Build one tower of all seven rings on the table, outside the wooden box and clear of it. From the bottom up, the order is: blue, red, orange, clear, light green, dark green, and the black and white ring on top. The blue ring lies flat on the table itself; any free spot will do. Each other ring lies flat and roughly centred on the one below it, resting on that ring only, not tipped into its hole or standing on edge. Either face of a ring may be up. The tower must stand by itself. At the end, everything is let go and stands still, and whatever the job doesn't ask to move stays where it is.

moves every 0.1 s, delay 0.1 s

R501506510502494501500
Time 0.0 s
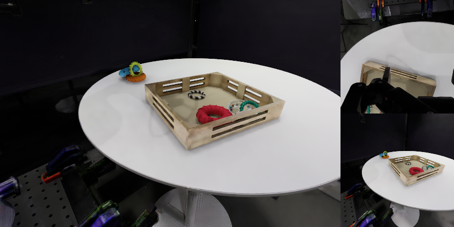C531 R459498352503597477440520578088e389422269

R503512520504488501500
R506523538510475503500
R507531551514465505500
R507537559518454507500
R508539562521446509500
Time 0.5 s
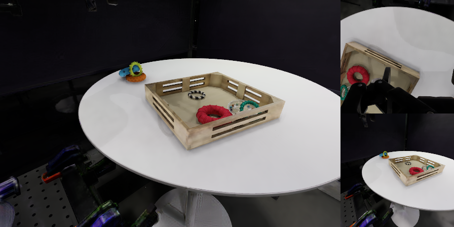C531 R461504363506599487422513561088e393421270

R508539563523441509500
R508537561523441509500
R507527545517457506500
R507526545516459505500
R505517534512471503500
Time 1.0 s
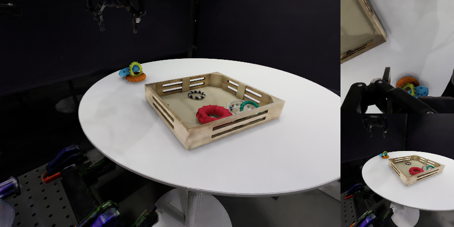C531 R463518383494599513400494498088e406418276

R506518542514466504500
R507512535512474503500
R509519546514469504500
R511526555516464505500
R512533565516462505500
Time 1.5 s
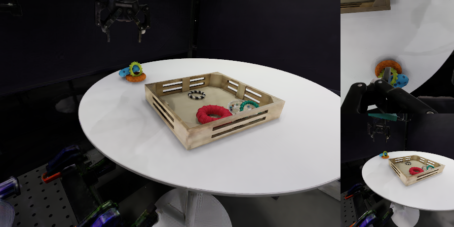C531 R463525394481595524410492458088e415418287

R515539571515464504500
R514542571512470503500
R512542570509475503500
R508535560507481503500
R505528551506486503500
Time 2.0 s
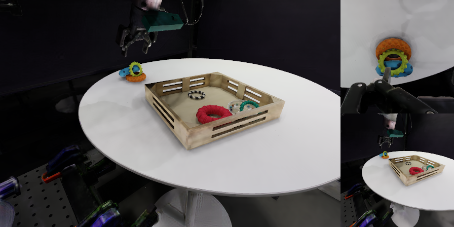C531 R466540415467590527433498426088e428424310

R501519538504491503500
R499512527503495503500
R499504518503497502500
R499498512503498502500
R500495509503499502500
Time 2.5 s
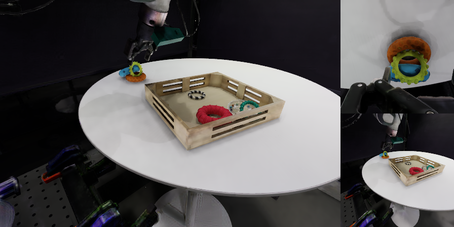C531 R466549425464589526440499420088e433431321

R500494507502499502500
R500495507
R500495506
R500496505
R500498503
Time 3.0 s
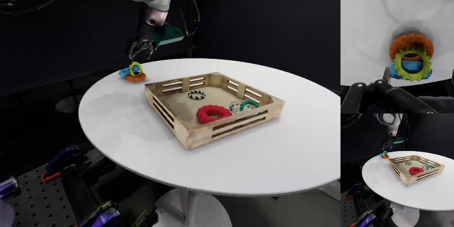C531 R466548426463589527440500420088e433431322

hold
hold
hold
hold
hold
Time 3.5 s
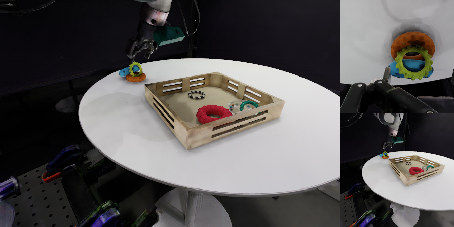C531 R466548427462588528441499420088e434432323

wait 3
R498508504494502499500
R495516509488504499500
R493524511488504499500
R491529511490503498500
R493528508493502498500
R497523505495501497500
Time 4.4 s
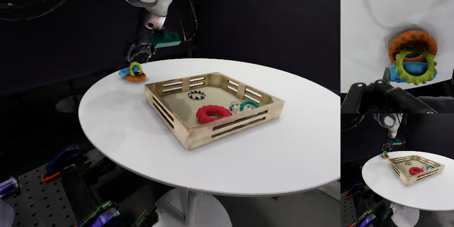C531 R462553430461589521439492421088e434434327

R501517504497502496500
R503512504498502496500
R503509504498502496500
R503509504499502496500
R503507504499502496500
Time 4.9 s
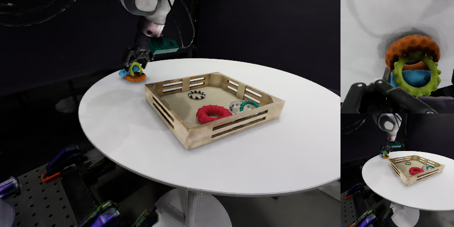C531 R460558430460589519440490421088e435437330

R504506504499502496500
R504504503499502496500
R505504503499502496500
R505504503499502496500
R504504503499502496500
R503503502499502496500
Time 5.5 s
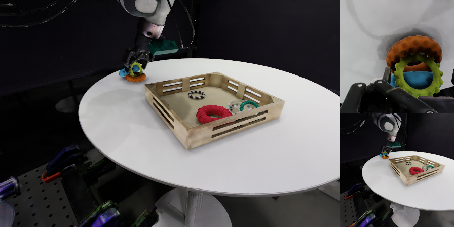C531 R461559431460590519439490421088e435437330

R502503501499501497500
hold
hold
R501500498
R501500498
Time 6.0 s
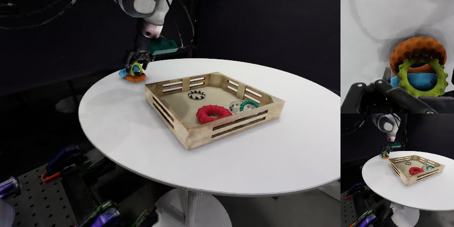C531 R461560432463591519438491422088e435438331

R500500498
R500500498
R500500498
R500500498
R500500498
R500500498500500500460
R500500498500500500460
R500499498500500500460
R501499499500500500460
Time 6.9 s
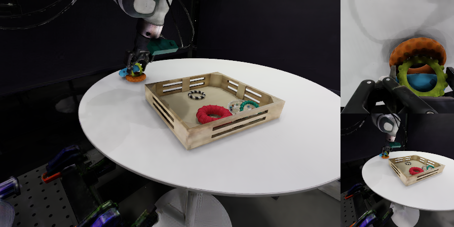C531 R461560431463591519438491422070e435438331

R500499499500500500460
R500499499500500500460
R501490498500500500460
R502482497
R503474497
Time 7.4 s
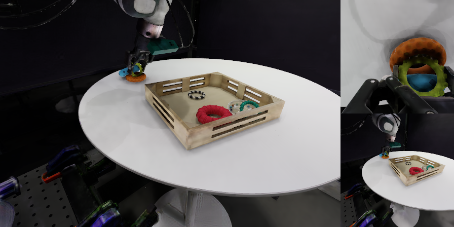C531 R462560431464591519438492422067e435437331

R502467496
R498467489496501499490
R496469483493502498490
R493479474484506491490
R490489468476510485490
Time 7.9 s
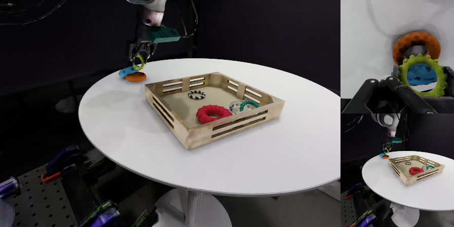C531 R464551430468593517436492424067e433434327

R486496465467514478490
R485500466462517474490
R488503467460519471490
R494504471459520470490
R499507475461519471490
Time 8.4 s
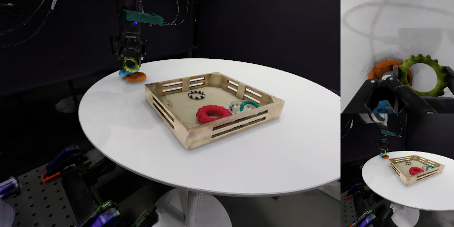C531 R460550415498598478420486442067e424433329

R503511478463518472490
R504514481468516475490
R503514482472514478490
R501514483478510483490
R499513483483508487490
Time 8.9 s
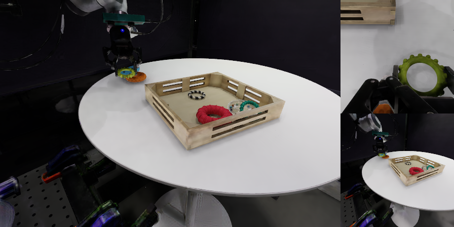C531 R458554404519577440407494463067e417444343

R498514485489506492490
R498514486492504495490
R498512491495503497490
R499510494496502498490
R498509496497501498490
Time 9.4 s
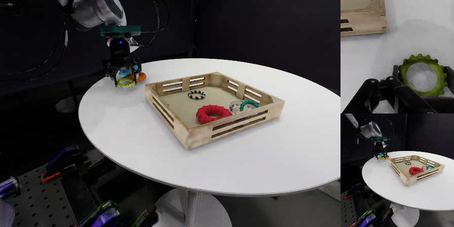C531 R458561399522569431405499469067e416451348

R498508498
R498508499
R498508500
R499507501
R499505502
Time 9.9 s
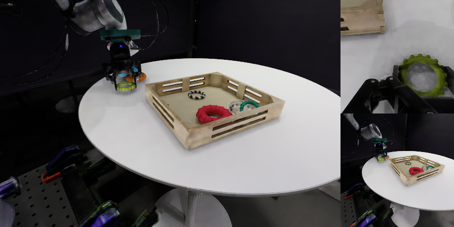C531 R458563398522567429405499470067e416452349

R499504503499500500521
R499504503500500500521
R499503503500500500521
R499503503500500500513
R499503503
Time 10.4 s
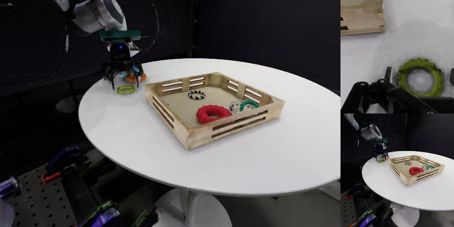C531 R458564398522567429405499470086e416452350

R499503503
R499502503
R499501503
R498500502
hold
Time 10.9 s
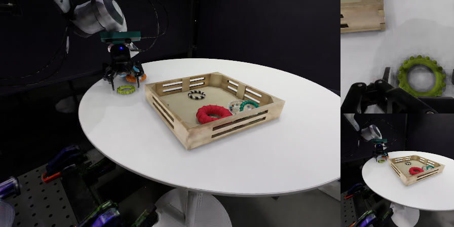C531 R458565398522567429405499469088e416453350

hold
R499499499
R499499498
R499499498
R499499498
R499499498
R499499498
R499499498
R498490502
R497482506
R495466516503501499500
R494454525506502498500
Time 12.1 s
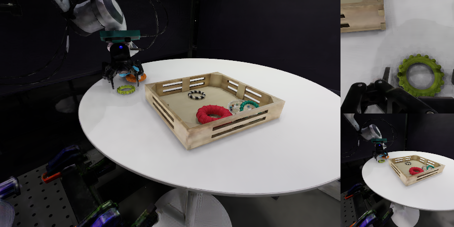C531 R457563400522567430405500469088e416453350

R494450544515503495492
R494451559522505492492
R495459570527505490483
R496469577531505489488
R497481573529505490480
